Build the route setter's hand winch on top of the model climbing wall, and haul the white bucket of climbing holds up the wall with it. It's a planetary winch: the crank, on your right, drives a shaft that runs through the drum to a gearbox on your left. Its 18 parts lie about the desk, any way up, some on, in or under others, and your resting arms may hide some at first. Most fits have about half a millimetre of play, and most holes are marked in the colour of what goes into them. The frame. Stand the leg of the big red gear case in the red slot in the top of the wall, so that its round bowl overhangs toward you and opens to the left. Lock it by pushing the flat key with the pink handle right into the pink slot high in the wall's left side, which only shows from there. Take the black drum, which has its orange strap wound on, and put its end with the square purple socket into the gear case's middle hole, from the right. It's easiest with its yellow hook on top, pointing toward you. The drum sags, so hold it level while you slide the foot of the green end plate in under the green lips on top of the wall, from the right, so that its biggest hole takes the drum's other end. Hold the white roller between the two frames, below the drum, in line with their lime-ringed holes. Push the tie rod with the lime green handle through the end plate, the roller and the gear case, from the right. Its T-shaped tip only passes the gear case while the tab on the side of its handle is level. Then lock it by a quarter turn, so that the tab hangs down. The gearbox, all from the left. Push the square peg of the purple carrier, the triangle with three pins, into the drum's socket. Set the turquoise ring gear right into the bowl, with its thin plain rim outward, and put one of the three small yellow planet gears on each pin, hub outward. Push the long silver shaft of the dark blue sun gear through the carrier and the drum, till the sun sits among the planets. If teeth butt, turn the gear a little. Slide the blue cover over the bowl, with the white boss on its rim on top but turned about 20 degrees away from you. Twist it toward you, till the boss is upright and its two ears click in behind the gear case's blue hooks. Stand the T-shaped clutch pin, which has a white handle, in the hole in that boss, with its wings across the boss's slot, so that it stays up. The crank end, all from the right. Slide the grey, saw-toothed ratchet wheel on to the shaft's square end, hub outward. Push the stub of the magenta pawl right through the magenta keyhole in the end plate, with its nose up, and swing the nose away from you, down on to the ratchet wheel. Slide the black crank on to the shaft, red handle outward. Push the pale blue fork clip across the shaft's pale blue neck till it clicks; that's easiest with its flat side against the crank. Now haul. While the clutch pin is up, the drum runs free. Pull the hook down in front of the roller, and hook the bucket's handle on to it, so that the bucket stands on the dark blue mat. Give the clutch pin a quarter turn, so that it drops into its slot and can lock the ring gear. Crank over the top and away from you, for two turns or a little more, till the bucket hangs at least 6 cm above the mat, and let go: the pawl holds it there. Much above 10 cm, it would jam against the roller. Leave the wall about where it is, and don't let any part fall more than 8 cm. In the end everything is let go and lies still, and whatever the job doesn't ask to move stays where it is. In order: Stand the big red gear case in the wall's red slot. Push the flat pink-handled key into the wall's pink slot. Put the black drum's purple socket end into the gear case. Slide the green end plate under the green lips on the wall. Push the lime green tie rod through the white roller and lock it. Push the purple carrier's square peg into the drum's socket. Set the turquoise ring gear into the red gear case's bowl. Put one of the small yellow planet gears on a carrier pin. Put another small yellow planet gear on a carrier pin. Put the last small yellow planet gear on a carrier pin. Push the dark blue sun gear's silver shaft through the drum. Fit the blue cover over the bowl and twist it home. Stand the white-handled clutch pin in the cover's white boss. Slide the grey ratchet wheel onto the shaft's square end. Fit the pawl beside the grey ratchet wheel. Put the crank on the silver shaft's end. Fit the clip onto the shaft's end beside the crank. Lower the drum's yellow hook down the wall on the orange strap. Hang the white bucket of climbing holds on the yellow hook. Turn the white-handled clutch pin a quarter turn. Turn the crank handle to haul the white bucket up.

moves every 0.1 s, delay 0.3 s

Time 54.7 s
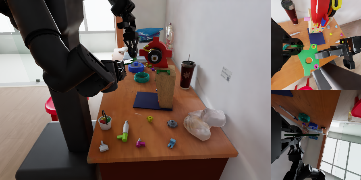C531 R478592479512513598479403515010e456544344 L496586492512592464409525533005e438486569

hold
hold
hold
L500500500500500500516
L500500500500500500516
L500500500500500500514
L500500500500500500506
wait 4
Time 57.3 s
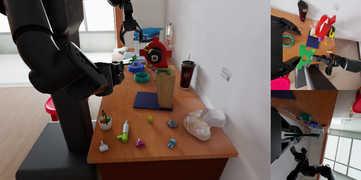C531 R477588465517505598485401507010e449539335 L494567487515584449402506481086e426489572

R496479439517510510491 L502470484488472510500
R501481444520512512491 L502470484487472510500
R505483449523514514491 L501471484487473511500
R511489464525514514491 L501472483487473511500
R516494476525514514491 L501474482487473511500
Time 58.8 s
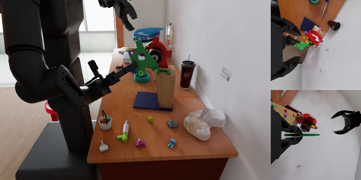C531 R501572430588457521504463407010e436555345 L500537460556564447520428434086e434487569

R515498498515509508491 L524541476484473516500e559586445
R510498499511506505491e490508517 L524543479485475515500e534582450
R504499498506504502491e488505510 L518533486490483510500
L513524491494488507500
L508511496497494503500
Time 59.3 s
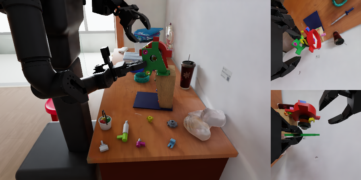C531 R512572432596474488487497401010e432564362 L513550452565566462560425471086e468502548

L501506499499497501500e498512497
L499502499
L498505500
L498504499e502497499
L498503499e503494500
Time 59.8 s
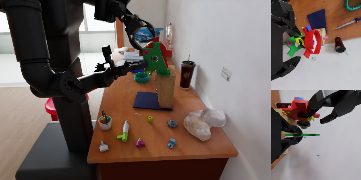C531 R513572431596475485484500401010e429565364 L518557449565567465568428486086e470519539

L498503500e502494500
Le502494500
Le502494501
Le502494501
Le502493501
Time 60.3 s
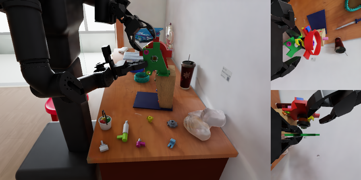C531 R513572431596475485484500401010e429565364 L518558449565568465568428486086e470520539

Le502493501
Le502493501
L504506498
L508513495
L511519493499501499500
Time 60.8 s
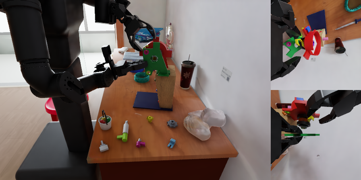C531 R513572431596475485484500401010e429565364 L518558449564568465568428486086e470521539

L513522493e490520498
L513521496
L511519495
L509513495500499499500
L507510496
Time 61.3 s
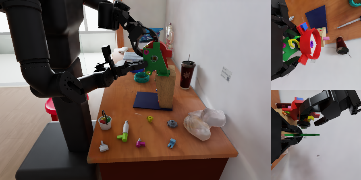C531 R513572431596475485484500401010e429565364 L523568446565568465568428486086e467527537

L503506498e495509499
L501502499e495506501
hold
L501498500
L501498500
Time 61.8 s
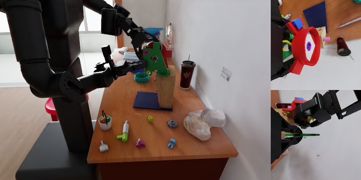C531 R513572431596475485484500401010e429565364 L526572444566567465567427487086e466531536

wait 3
L500500500499500500460
L501500500500500500460
L500500501500500500460
L500500500500500500460
L500500500500500500460
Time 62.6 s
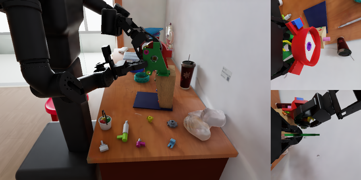C531 R513572431596475485484500401010e429565364 L526572444566567465567427487076e466532536

L500500500500500500460
hold
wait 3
L500499500497501500490
L499497501494502501490
L500498502496501501490
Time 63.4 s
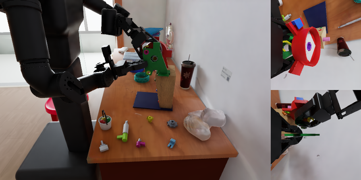C531 R513572431596475485484500401010e429565364 L526572444565567465567427487070e465532536

hold
hold
hold
R500502502
R501504503
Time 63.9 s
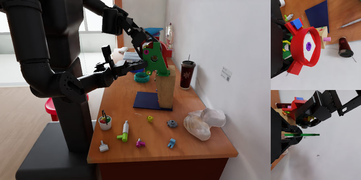C531 R513572431596475485484500401010e429565364 L526571444564566461568427489070e462533539

R501505504
R501504505
R502502507
R502500508
R501499505
Re496501501
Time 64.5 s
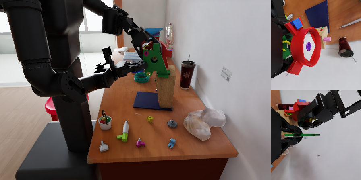C531 R513574433596476485484500401010e429566366 L526571444564566460568427489070e462533539

Re496501500
hold
hold
hold
R501500501500500499491
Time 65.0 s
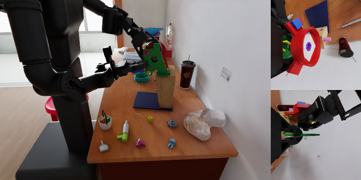C531 R513574435596475485484500401010e429566368 L526571444564566460568427489070e462533539

R502500502500500497491
R502500502500500497491
R502499503
R501499504501499500491
R501499504502499501491
R501499504502500503491
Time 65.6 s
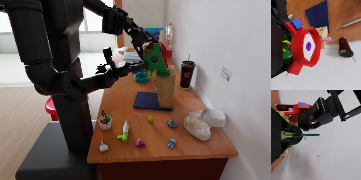C531 R513575435595473484484501401010e429566370 L526571444564566460568427489070e462533539

R500499504501500504491
R500500504502499503491
R500499504502499503491
R500499505
R501499505501499500491
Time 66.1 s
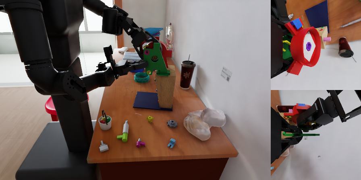C531 R514574437596477484484501401010e429567370 L526571444564566460568427489070e462533539

R501500505501499497491
R501500504500499496491
R501499503
R501499502
R501499502
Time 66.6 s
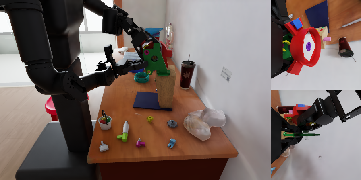C531 R514575437596476484484503401010e429567371 L526571444564566460568427489070e462533539

R501499502
R501499502
R501499502
R501499502
R501499502
R501499502
R501499502
R501499502
R501499502
R501499502
R501499502500499500514
R501499502500499500508
R500499500500500500505
hold
R500499502
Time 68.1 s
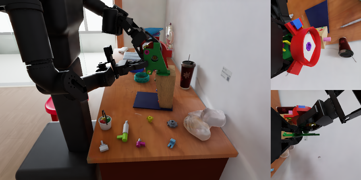C531 R514574438596476484485503401013e429567371 L526571444564566460568427489070e462533539

R500500502
R500500502
R500499502
R500499502
R500500502
R500500502
R500499502
R500499502
R500500502
R500500502
R500499502
R500499502
R500500502
R500500502
R492502503
R483504505
R479509495500493501500
R480512483499487502500
R488509484498492502500
R494503495
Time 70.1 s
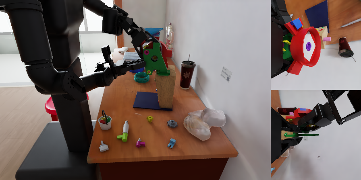C531 R510575439596475487487503401016e428567371 L526571444564566460568427489070e462533539

R498500501
R499502500
R499502500
R499502500
hold
